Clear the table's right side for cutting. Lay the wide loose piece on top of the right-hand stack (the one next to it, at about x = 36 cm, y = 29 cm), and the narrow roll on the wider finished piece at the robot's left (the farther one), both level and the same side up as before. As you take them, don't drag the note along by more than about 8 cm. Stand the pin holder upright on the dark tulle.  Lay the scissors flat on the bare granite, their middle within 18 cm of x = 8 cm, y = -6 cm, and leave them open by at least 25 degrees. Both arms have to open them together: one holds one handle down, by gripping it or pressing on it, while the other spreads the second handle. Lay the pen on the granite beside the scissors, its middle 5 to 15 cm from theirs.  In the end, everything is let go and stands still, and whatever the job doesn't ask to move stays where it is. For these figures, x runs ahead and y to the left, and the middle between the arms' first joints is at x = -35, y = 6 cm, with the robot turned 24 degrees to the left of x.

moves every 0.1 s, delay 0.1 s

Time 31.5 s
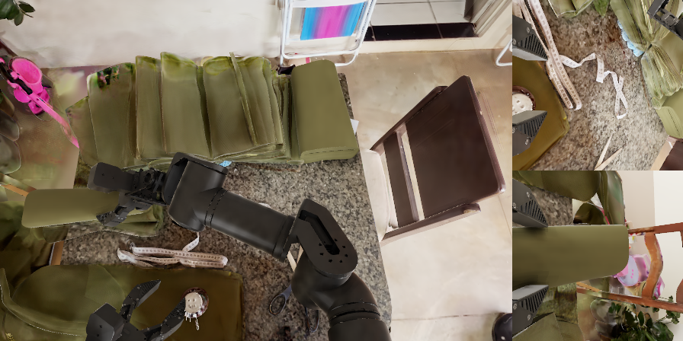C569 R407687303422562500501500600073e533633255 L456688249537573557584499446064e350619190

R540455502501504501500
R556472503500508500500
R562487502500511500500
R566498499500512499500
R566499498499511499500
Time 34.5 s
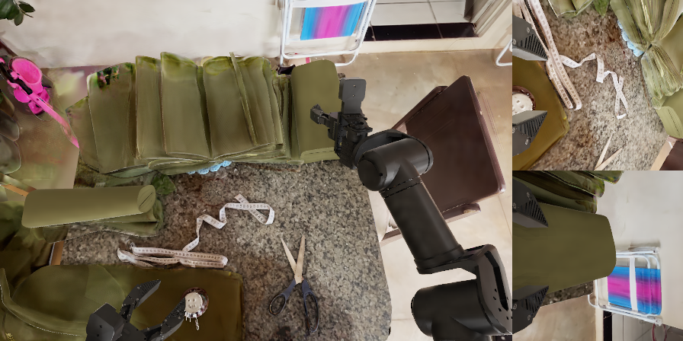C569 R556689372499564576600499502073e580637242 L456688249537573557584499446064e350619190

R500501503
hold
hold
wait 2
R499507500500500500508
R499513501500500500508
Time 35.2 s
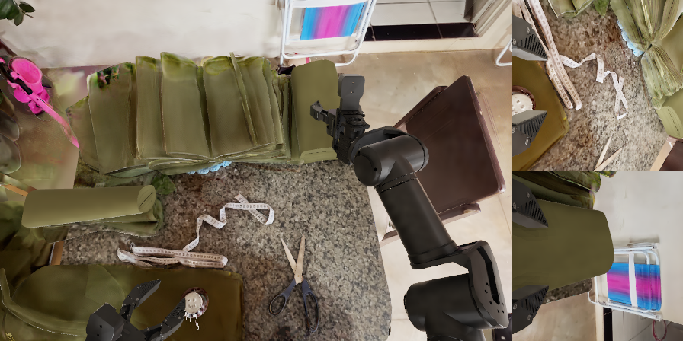C569 R557690374500564577600499500074e577637244 L456688249537573557584499446064e350619190

R499524502500500500506
R499532503
R499532501
R499527501
R500519502
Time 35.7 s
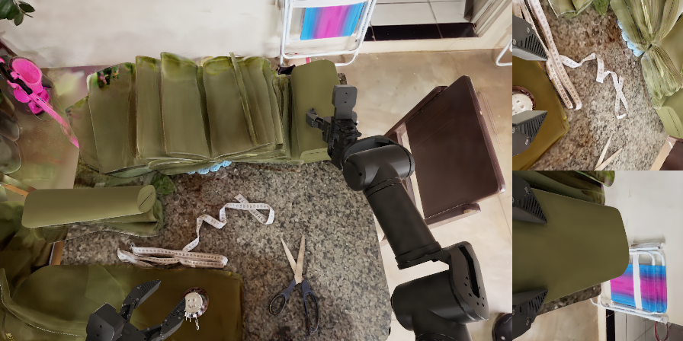C569 R556701375500564577600499500080e573640244 L456688249537573557584499446064e350619190

R500515501
R500510500
R500508500
R500505500
R500502500
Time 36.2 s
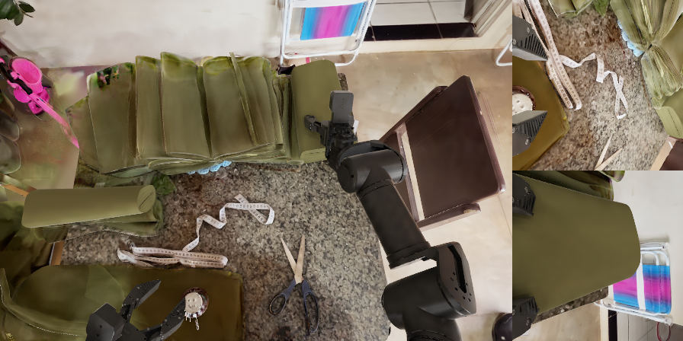C569 R556707376500564577600499500080e570641245 L456688249537573557584499446064e350619190

hold
hold
R500500500500500500460
R500501500500500500460
R500501500500500500460
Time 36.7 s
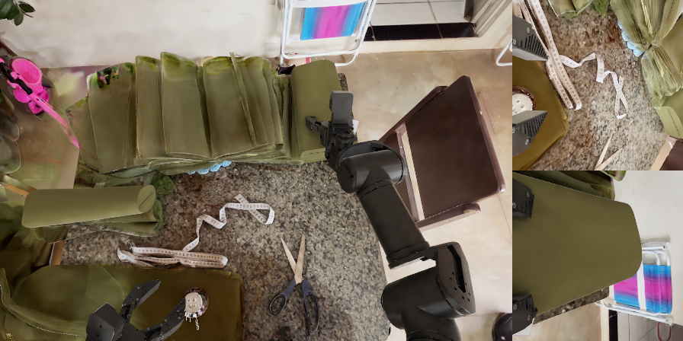C569 R556708376500564576600499500055e570641245 L456688249537573557584499446064e350619190

R500500500500500500460
R500500500500500500460
R500500499500500500460
R500500499500500500460
R500494500500500500460
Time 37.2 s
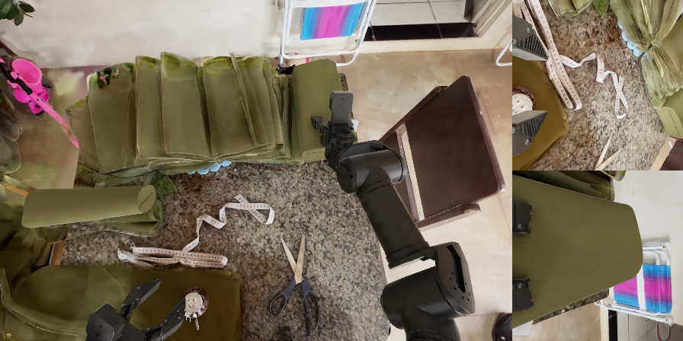C569 R556707376500564577600499500042e570641245 L456688249537573557584499446064e350619190

R501487500
R502471501
R503458502
R504442504
R504434504
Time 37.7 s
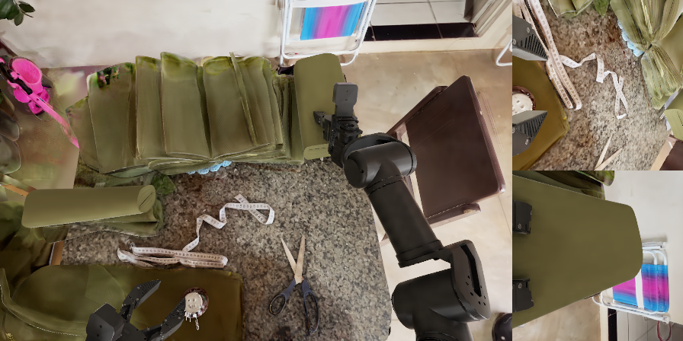C569 R557695375501566575600499500042e575637245 L456688249537573557584499446064e350619190

R502427505
R500427504
R479441502
R459454500502499501490e483497511
R437477497501497501490e473508512
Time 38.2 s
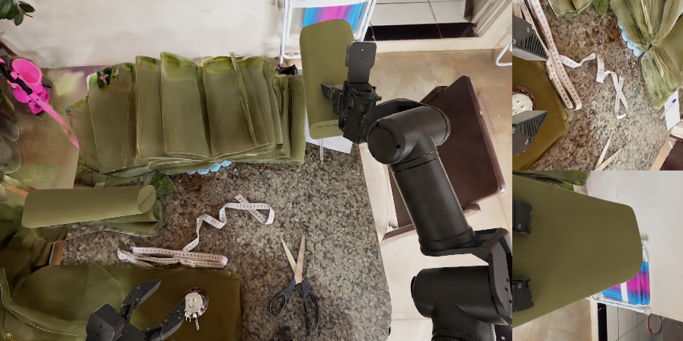C569 R551666375501565576600498500042e575629249 L456688249537573557584499446064e350619190

R433490496501497501490
R432500494500497501490
R433499495
R432498495500498501490
R431499494500497501490
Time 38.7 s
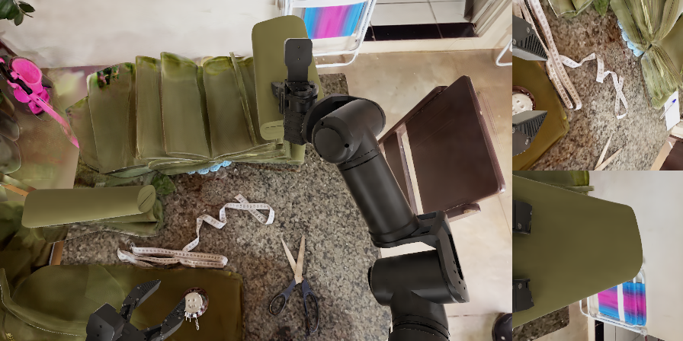C569 R521664372499565576600499502042e562633253 L456688249537573557584499446064e350619190

R442506496
R451514497
R471521497
R485524498
R498520500
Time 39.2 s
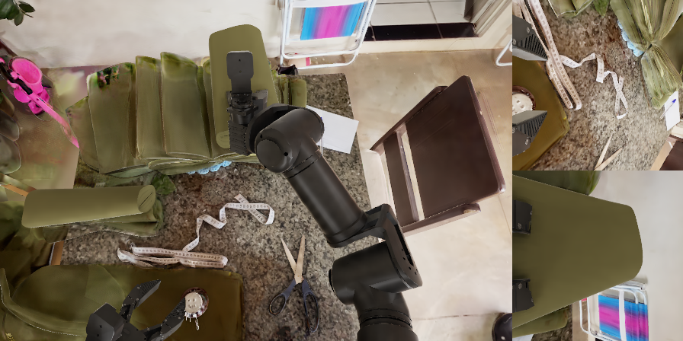C569 R497669370497564577600500504042e548635255 L456688249537573557584499446064e350619190

R499516499
R500510500
R500508500
R500504500
hold
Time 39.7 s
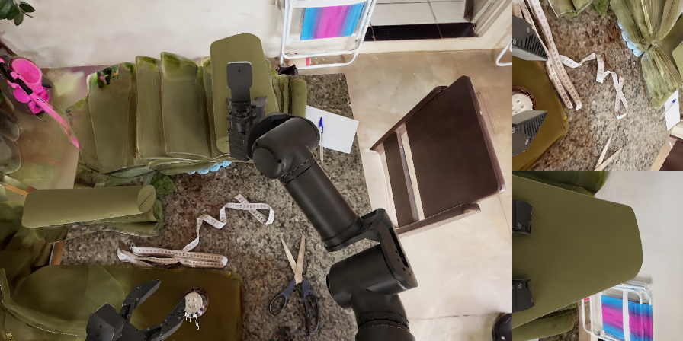C569 R497676370497565576600499504042e547638254 L456688249537573557584499446064e350619190

hold
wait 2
R499499501500499500532
R499499500500499500532
R501499500500500500528
R501500500500500500513
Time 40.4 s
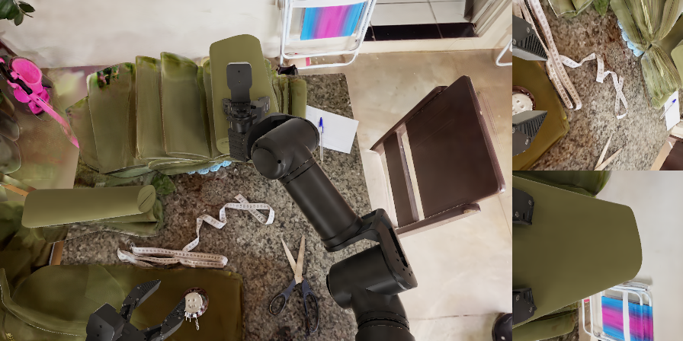C569 R497676370497565576600500505069e547638254 L456688249537573557584499446064e350619190

hold
hold
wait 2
R500493499
R500486497
R501471496
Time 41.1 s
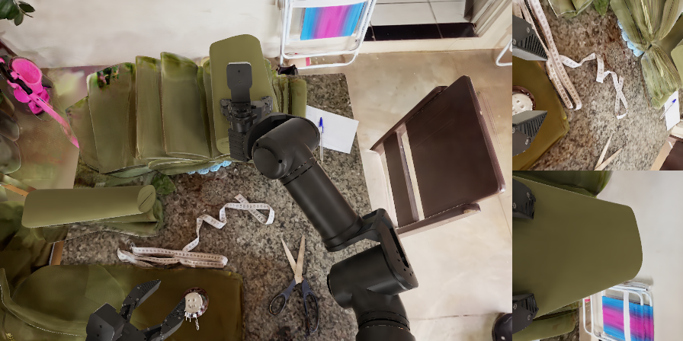C569 R497674369497565576600499505073e548637254 L456688249537573557584499446064e350619190

R501461494
R520459490500501500500
R538463485498501500500
R557480486496503500500
R562495486495503501500
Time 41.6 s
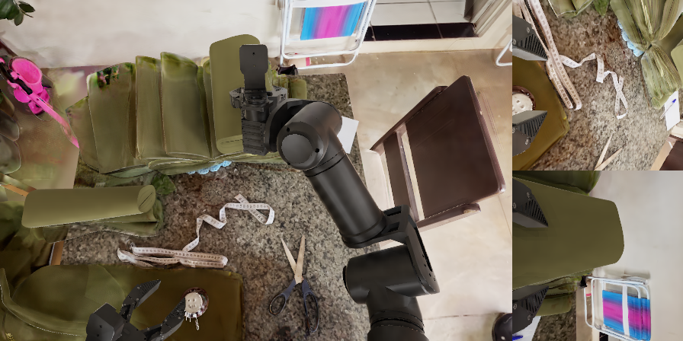C569 R507659363497567574600499504073e555634254 L456688249537573557584499446064e350619190

R565507484493504500500
R566511484493504500500
R559521486494503500500
R557531487494503500500
R545546488493503500500
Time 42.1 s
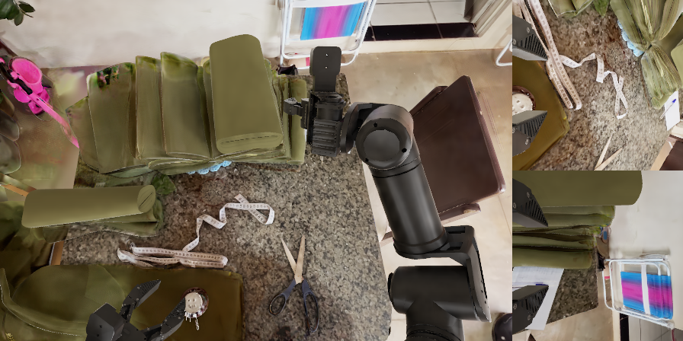C569 R540666355500576565600500499073e573635247 L456688249537573557584499446064e350619190

R538554491493504500500
R526562494492503500500
R520565496492503500500
R512555497494503500500e490513499
R506545497495502499500e488511500
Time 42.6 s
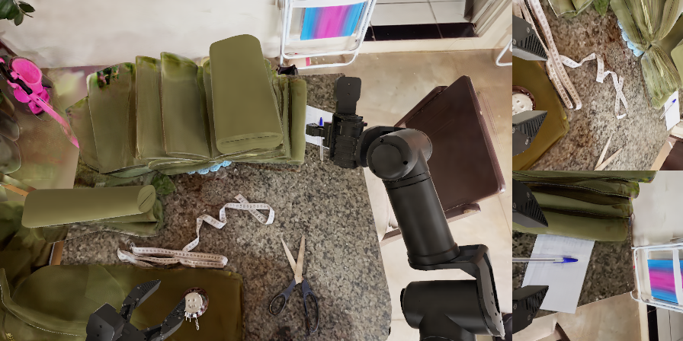C569 R553691354503582557600500495073e577638243 L456688249537573557584499446064e350619190

R500531498496501501500
R502522499497502500500
R502511500
R498504500
hold
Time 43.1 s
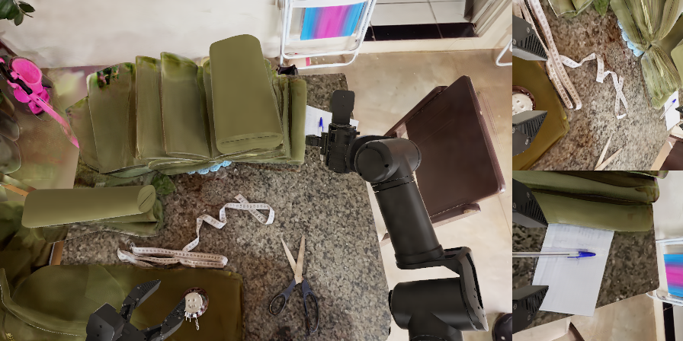C569 R554703353505585552600499493073e574641243 L456688249537573557584499446064e350619190

hold
R499507501500500500460
R499514501500500500460
R499523499500500500460
R499527499500500500475
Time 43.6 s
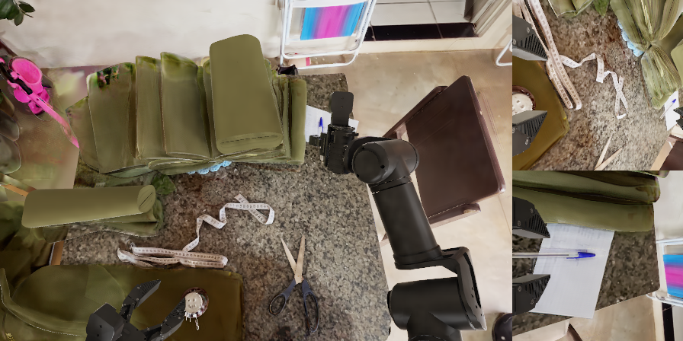C569 R554707354504584554600499493035e573642243 L456688249537573557584499446064e350619190

R499524497499500500486
R499518498499500500494
R500512499
R500510499
R500506499
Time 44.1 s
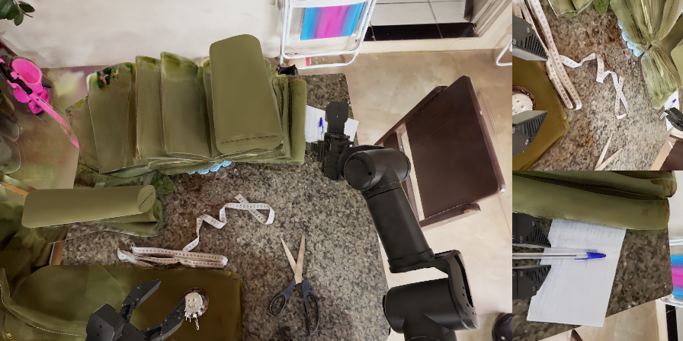C569 R554715353504585553600499493022e572644242 L456688249537573557584499446064e350619190

R499504499
R499502500
R500502500
hold
hold
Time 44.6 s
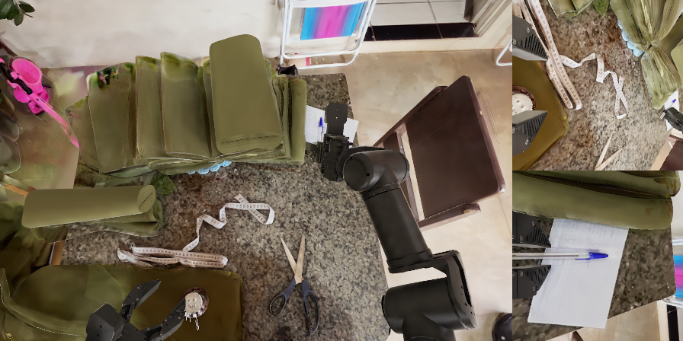C569 R554716353504585553600499493022e572645242 L456688249537573557584499446064e350619190

hold
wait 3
R500500500500500500478
R500500500500500500478
R500500500500500500486
R500500500500500500494
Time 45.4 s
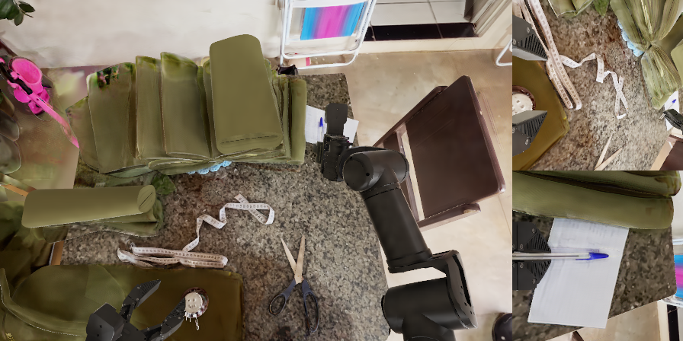C569 R554716353504585553600499493008e572644242 L456688249537573557584499446064e350619190

R500500500500500500494
R500500500500500500494
R501494498
R502488496
R505477490500499500494
R507470483
R506474465501498500494
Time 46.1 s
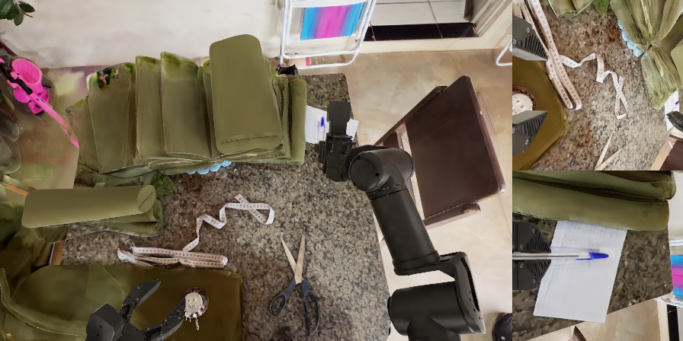C569 R555708349504585552600499493008e577645238 L456688249537573557584499446064e350619190

R502482449
R501496437499497499494
R498501436499496500494
R498503435e524514447
R498503435500498499494e521510446
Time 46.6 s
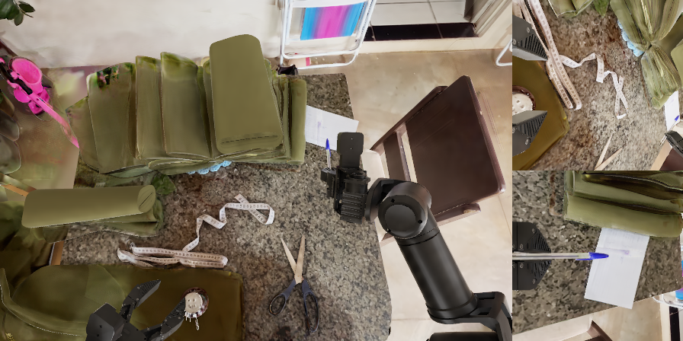C569 R555703320502585553600500497008e591649217 L456688249537573557584499446064e350619190

R496503434500497500494
R498502434
R498502434499498499494
R496503433499497499494
R497503433499497499494
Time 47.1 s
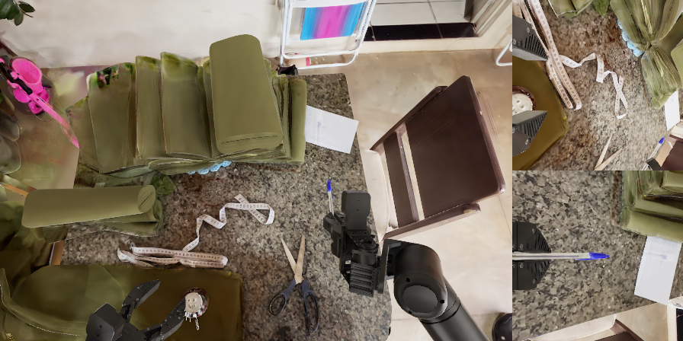C569 R553703289499584554600500501008e600649190 L456688249537573557584499446064e350619190

R496503432499497499494e498495435
R496511441e489501438
R497519450
R498522468
R498523483
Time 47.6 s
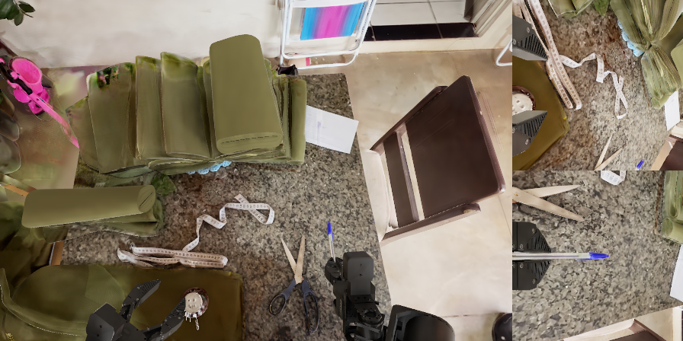C569 R552708265499584554600499504008e599648166 L456688249537573557584499446064e350619190

R498518493
R499516495
R500511498
R500508498
R500504499
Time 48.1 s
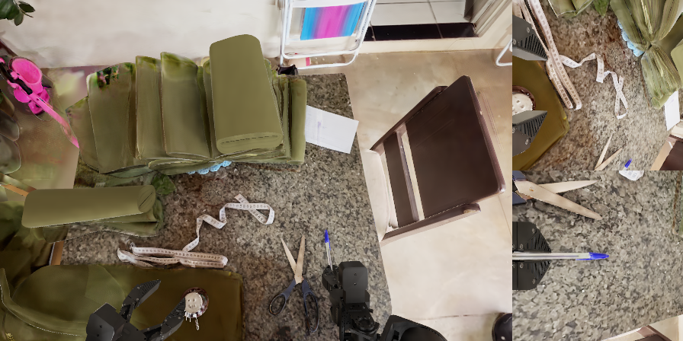C569 R552716262499585553600499504008e597649161 L456688249537573557584499446064e350619190

R500502499
hold
hold
hold
R500500499500499500522
R500500499500499500522
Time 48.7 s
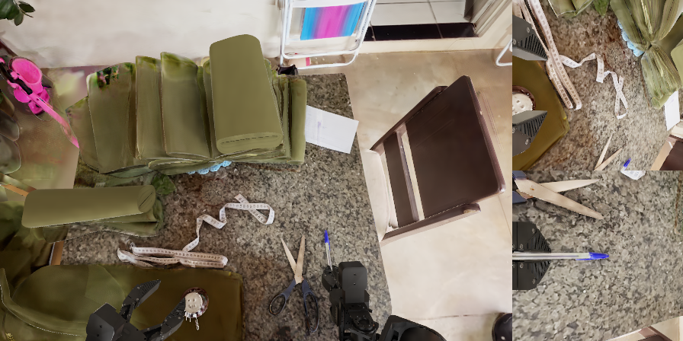C569 R552716262498585553600499504010e597649161 L456688249537573557584499446064e350619190

R501499500500500500517
R501499500500500500507
R500492500
R499485500
R499472496
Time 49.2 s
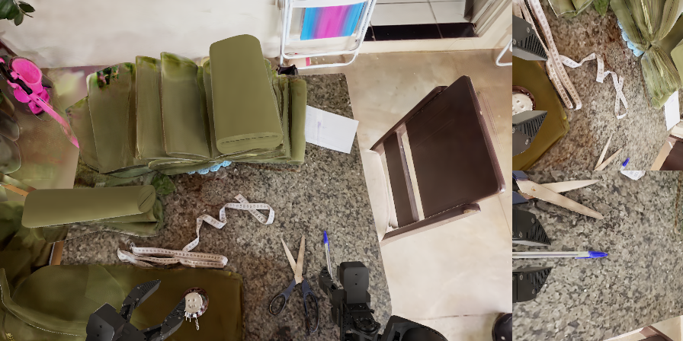C569 R552714262498585552600500504028e598647160 L456688249537573557584499446064e350619190

R500461492
R501460488
R502464486
R501473487
R501480490
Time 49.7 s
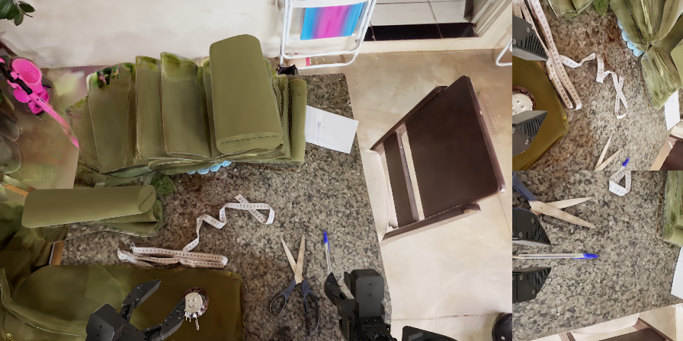C569 R552697257498585553600500504028e600643159 L456688249537573557584499446064e350619190

R500490495e497501496
R500497498e496504498
hold
hold
hold
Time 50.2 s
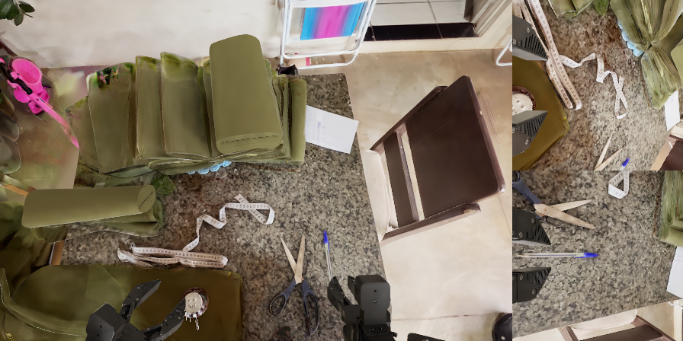C569 R552694255499585553600499504028e599642157 L456688249537573557584499446064e350619190

hold
hold
hold
hold
hold
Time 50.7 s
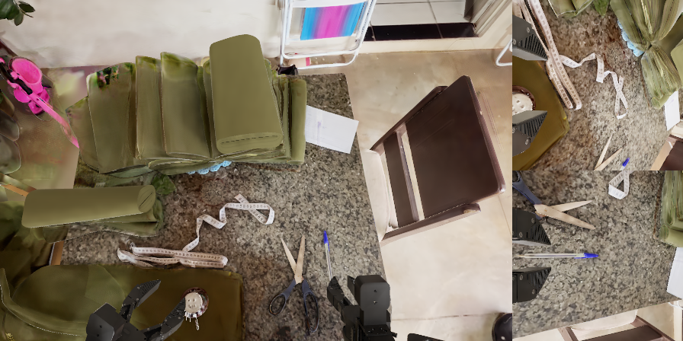C569 R552694255498585553600499504028e599642157 L456688249537573557584499446064e350619190

hold
hold
hold
hold
hold
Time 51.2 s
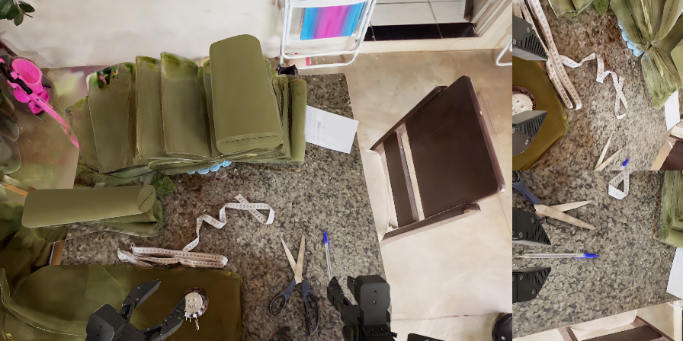C569 R552694255498585553600499504028e599642157 L456688249537573557584499446064e350619190

done
